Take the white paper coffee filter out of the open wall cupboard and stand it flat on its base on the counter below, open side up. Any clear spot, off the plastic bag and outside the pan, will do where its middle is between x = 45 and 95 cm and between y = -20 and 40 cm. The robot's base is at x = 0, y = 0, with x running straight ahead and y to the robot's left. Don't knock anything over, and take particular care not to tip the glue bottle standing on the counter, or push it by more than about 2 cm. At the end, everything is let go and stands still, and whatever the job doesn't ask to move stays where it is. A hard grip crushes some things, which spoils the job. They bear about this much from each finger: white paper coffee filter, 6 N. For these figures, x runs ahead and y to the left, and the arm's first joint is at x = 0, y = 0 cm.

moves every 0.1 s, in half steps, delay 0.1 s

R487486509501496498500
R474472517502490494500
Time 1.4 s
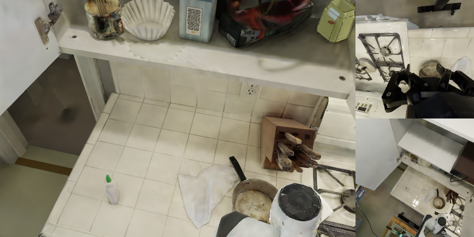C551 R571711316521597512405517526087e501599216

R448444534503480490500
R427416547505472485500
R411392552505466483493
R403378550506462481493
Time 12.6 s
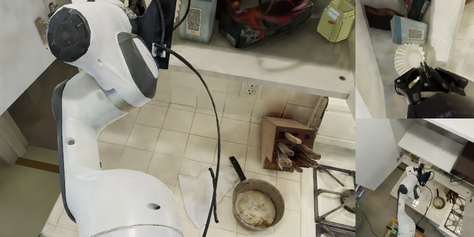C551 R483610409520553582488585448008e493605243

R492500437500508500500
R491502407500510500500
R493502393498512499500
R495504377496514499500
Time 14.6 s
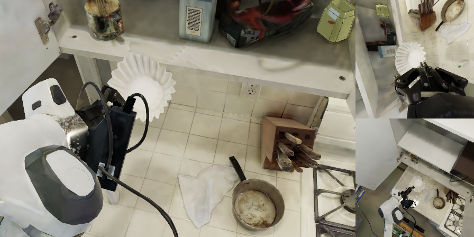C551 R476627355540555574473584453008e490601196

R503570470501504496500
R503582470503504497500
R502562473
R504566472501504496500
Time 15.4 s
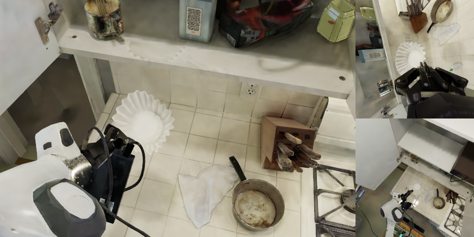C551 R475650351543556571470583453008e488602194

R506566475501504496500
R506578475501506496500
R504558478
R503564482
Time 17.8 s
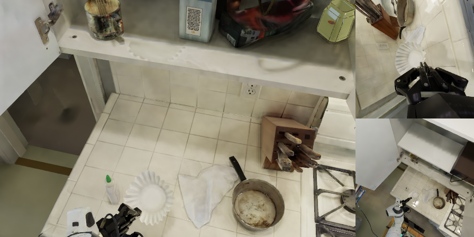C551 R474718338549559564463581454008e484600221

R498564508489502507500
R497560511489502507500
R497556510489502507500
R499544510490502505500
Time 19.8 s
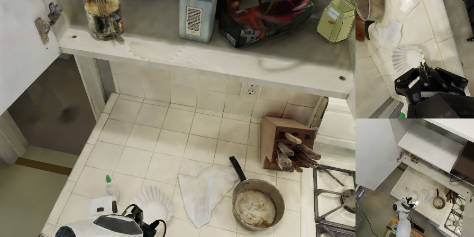C551 R474739338534584543447554435008e493604239

R497502503
hold
hold
hold
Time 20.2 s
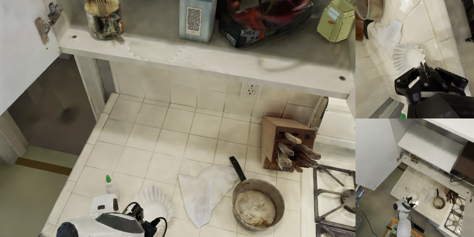C551 R474739338533585541447553434008e493604239

hold
hold
hold
hold
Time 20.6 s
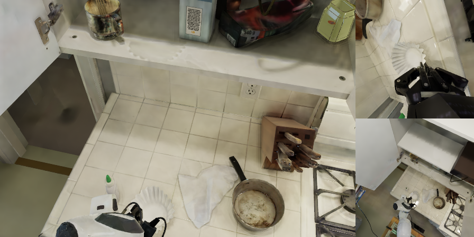C551 R473739338533585541447553434008e493604240

R502498499
R502498499501500498533
R502498499501500498533
R502498499501500498532
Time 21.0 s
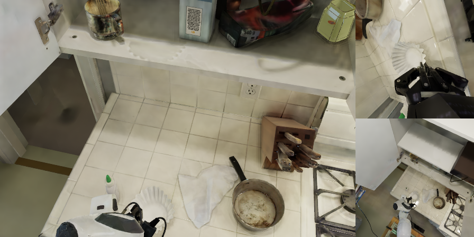C551 R473739338533585541447553434014e493604240

R502498499501500498521
R502498499501500498509
R502498499
hold
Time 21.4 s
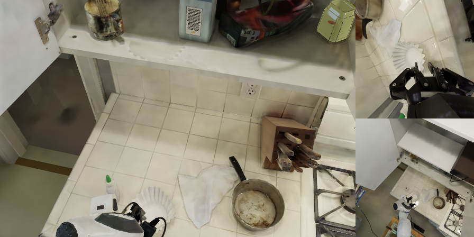C551 R473739338533585541447553434040e493604240

hold
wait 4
R495484494
R490470486
R482446476
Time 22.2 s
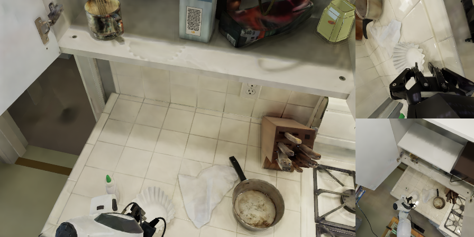C551 R473739338533585541447552434040e493604239

R479424466
R479406460
R482394455505498497500
R487386459507498498500
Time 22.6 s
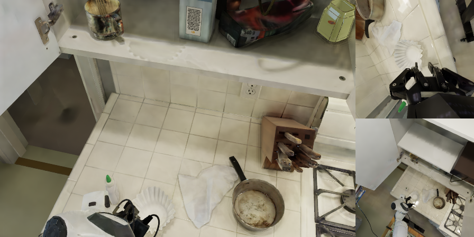C551 R468731335532587538446550432040e489602230

R493380462507498496500
R503396470507500496500
R505414476507500498500
R509448484
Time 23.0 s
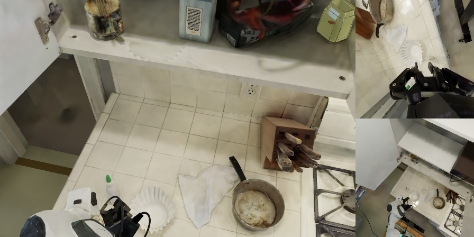C551 R465716331533585540447552433040e483600213

R510474488
R511492491
R509498492
R506496495
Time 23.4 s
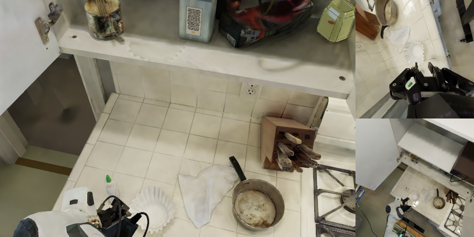C551 R466712330534584542448554434040e482600207

R504494495
R503494497
R501494496
R501496498
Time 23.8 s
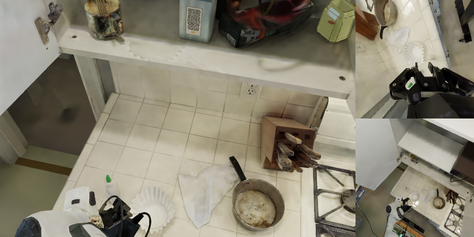C551 R466711330533585541447553433040e482600207

hold
hold
hold
hold
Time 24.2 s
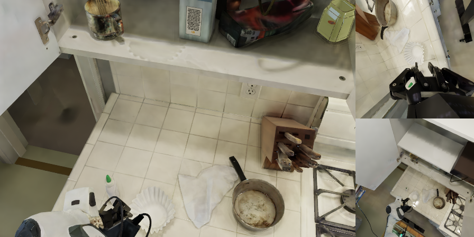C551 R466711329533585542447553434040e482600205

hold
hold
hold
hold
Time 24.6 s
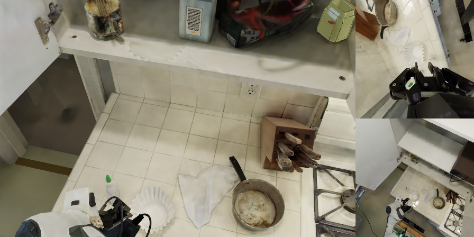C551 R466711329533585542447553434040e482600205

hold
hold
hold
hold
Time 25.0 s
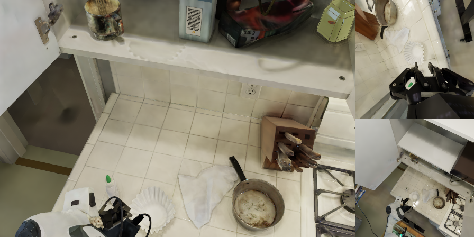C551 R466711329533585542447553434040e482600205

hold
hold
hold
hold
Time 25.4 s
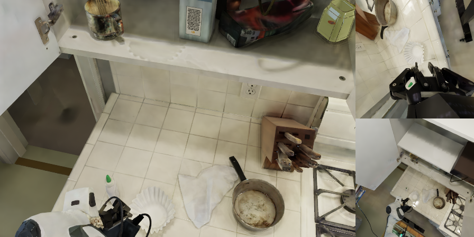C551 R466711329533585542447553434040e482600205

done
